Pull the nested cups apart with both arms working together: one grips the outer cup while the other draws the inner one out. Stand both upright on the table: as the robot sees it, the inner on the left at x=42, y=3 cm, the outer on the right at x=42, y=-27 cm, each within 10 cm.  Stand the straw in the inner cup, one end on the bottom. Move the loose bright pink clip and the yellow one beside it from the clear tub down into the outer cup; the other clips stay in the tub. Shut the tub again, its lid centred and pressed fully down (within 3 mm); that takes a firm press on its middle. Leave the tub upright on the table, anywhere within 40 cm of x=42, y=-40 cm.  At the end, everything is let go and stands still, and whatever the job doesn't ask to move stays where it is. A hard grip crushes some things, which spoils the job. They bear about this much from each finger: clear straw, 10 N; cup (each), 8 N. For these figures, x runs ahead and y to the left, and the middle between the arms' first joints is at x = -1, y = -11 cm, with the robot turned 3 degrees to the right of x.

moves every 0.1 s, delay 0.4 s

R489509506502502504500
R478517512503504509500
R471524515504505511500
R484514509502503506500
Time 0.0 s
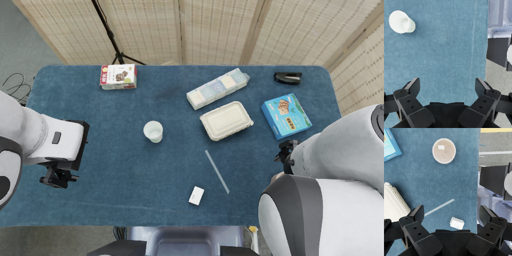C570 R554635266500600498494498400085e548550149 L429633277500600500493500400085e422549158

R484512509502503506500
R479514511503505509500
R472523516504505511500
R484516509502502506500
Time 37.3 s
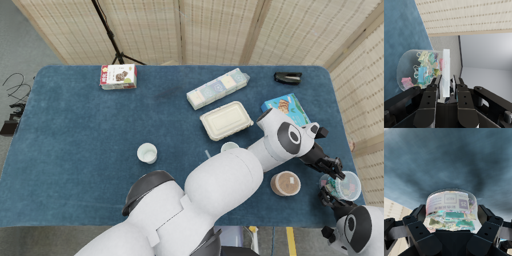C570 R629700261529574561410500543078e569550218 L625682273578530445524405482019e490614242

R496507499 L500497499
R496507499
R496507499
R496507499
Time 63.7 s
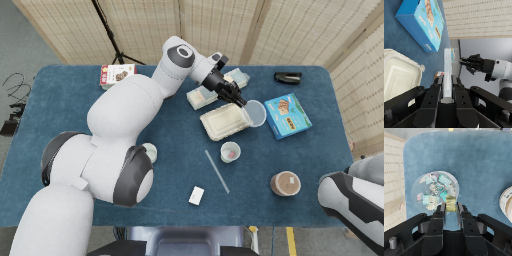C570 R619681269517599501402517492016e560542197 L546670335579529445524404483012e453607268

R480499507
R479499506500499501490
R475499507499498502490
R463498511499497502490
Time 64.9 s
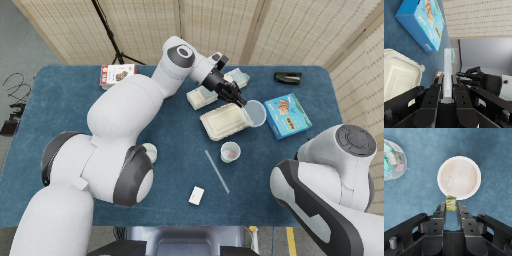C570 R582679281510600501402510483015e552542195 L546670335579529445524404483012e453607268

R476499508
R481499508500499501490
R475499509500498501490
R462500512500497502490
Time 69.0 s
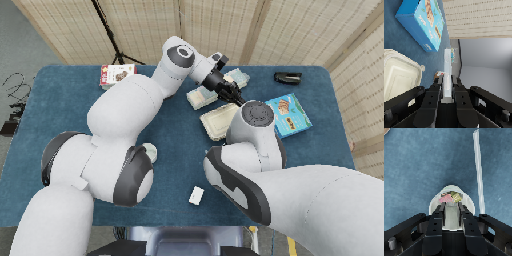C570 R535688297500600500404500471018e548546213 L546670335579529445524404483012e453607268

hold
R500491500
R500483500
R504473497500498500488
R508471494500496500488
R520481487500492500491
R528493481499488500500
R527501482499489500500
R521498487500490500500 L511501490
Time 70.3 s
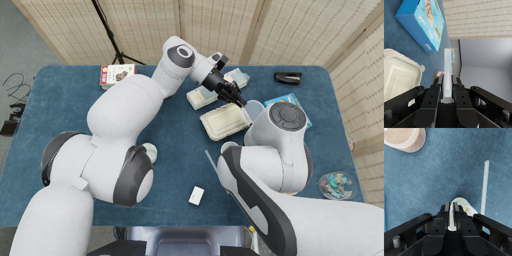C570 R546677289500600500411500454006e547542197 L546670334578529445524404483012e454606267

R526492483500489500500 L524502479
R528492482500489500500 L527501478
R529492481500489500500 L527500478
R531491480500489500500 L525500479
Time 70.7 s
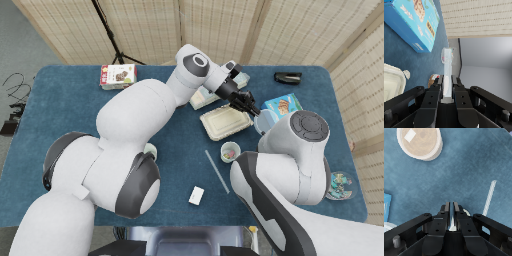C570 R554675284500600500420500440006e548541190 L558670325578529445524404483012e459601264

R521494487500493500500 L515501487
R520494488500493499500 L517501486
R522493486500490499500 L521500483
R531490480500489499500 L528501476
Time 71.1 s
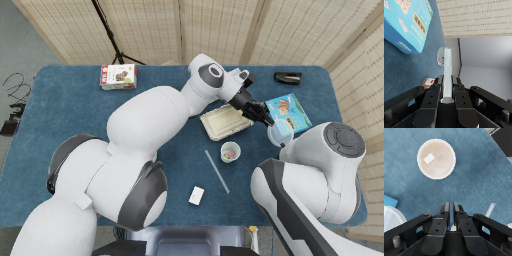C570 R566671276499600500431500427006e548541181 L570671316578529445524404483012e463598261

R522493486500493500500 L520501484
R517497489499493500500 L516500487
R520498487499490499500 L518500485
R528495483500490499500 L528501477
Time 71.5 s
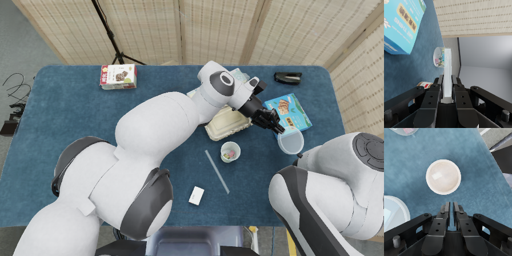C570 R573669271500600500440500420006e548542175 L576671310578529445524404484012e466597259

R520495487500494499500 L521501483
R517498488500493500500 L517500487
R521500487500489499500 L518500486
R529500482500489500500 L528501478
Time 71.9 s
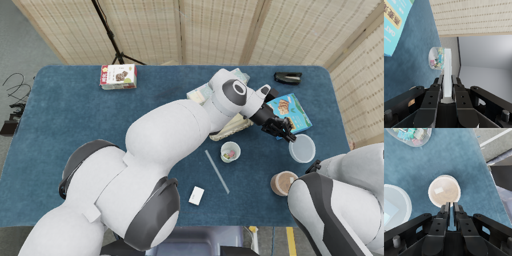C570 R584666264499600500453500412006e548543169 L587672301578529445524404483012e470596256

R518499488500494499500 L521502485
R516501490499493499500 L518501488
R521502487500490499500 L518500487
R527504483500490500500 L526501480
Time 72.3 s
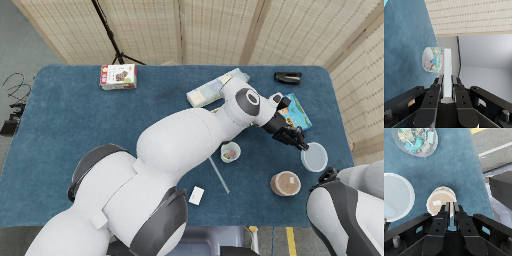C570 R592665259499600500465500406006e548544166 L596672293578529445524404483012e473596253

R519502489500494500500 L521502486
R512503494499495499500 L513501492
R513503494499494499500 L509500495
R515504492500495499500 L512500490
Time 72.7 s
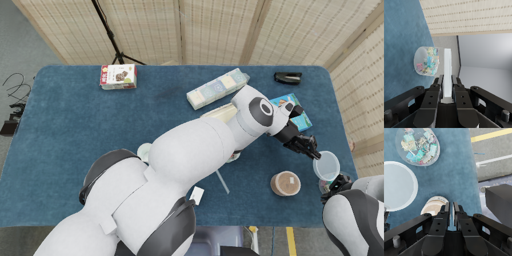C570 R600666253499600500478500402006e549544164 L605672286578529445524404483012e477597250

R513503493500496499500 L513501491
R509503495500497499500 L509500495
R508503496500497499500 L506500498
R509502496 L506501497
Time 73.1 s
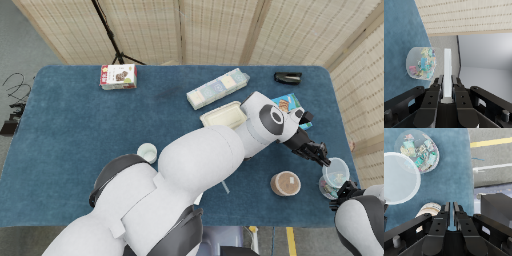C570 R605667250499600500486500401006e550544164 L611673281578529445524404483012e480599248

R508502496499498500500 L507501495
R508502496499497500500 L507501495
R508501497 L506500497
R505500498 L503500499
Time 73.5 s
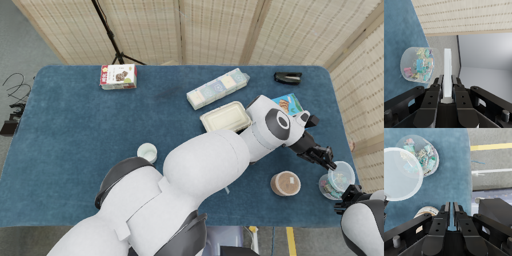C570 R608668248500600501491500400006e550544164 L614673279578529445524404483012e482600247

R503500499
R502500499
R502500499
hold
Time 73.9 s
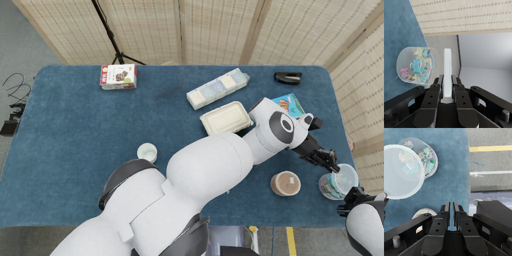C570 R610668247499600500494500400006e551544165 L616673277578529445524404483012e483601246

hold
hold
hold
hold
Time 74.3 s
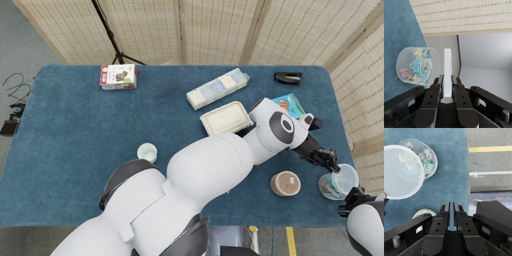C570 R611668246499600500494500400006e551544165 L617673277578529445524404483012e483602246

L507506495
L514513489
L518517486
L517515488
L507510497
L501510502
L497505503500500500514
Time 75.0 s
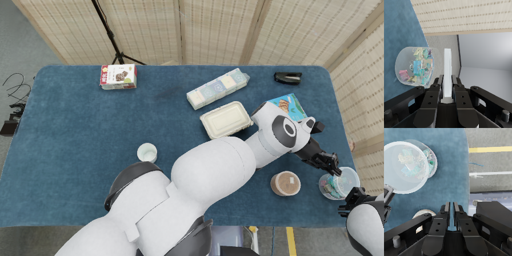C570 R611668246500600500494500400006e551544165 L620677274578529445524404483012e485605245

L498500501500501500510
L498498502500501500510
L497502505
R510504511 L494504507
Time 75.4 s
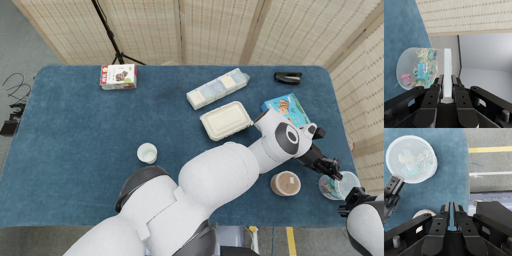C570 R611668246500600500494500400006e551544165 L623681272579529446524404484012e487610244

R520507521 L492503506
R523508525 L492501504
R521507524 L486498508
R520505522 L481495511
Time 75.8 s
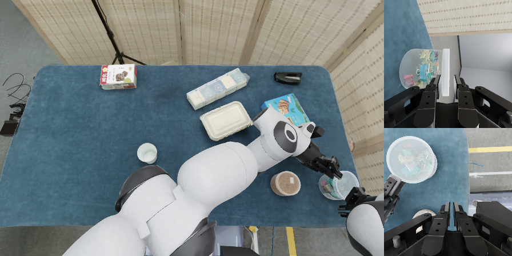C570 R612668247500600500494500400006e552544167 L622682274579529446524404483022e487610245

R521506522 L479493513
R511504513 L488496505
R507502510 L491497503
R507501508 L489496504
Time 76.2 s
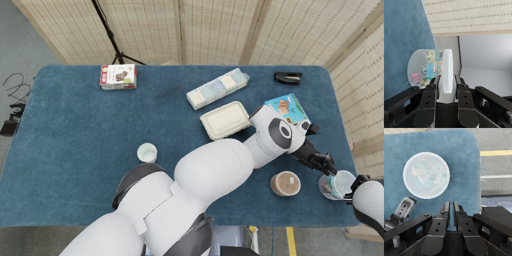C570 R620671256500600499494499400006e558542181 L618683277579529446524404484022e485610246

R510503511 L485494509
R509504511 L486494507
R506502508 L491497503
R505500505 L494498501
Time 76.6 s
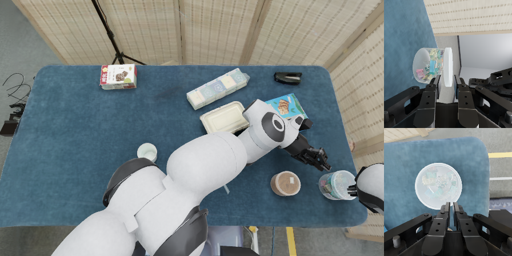C570 R626673261500600499494499400006e562542190 L613681280579529445524404484022e482606249

R504501505 L493497502
R504501506 L492497503
R505502506 L492497503
R504501505 L493497502
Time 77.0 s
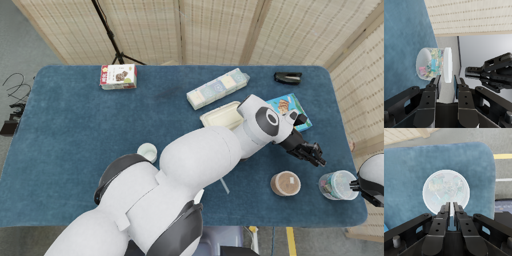C570 R629674265500600499494499400006e563543196 L609679284579529445524404484022e480603250

R502500502 L496498500
L498499499
hold
hold
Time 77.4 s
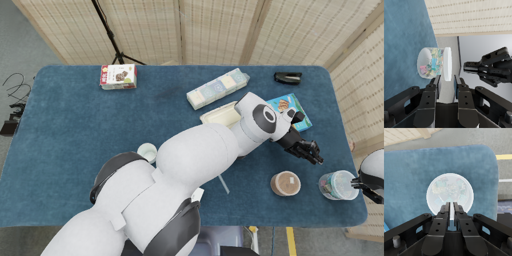C570 R631675267500600499494499400006e564543199 L606678285579529445524404484022e479602251

hold
hold
hold
hold
hold
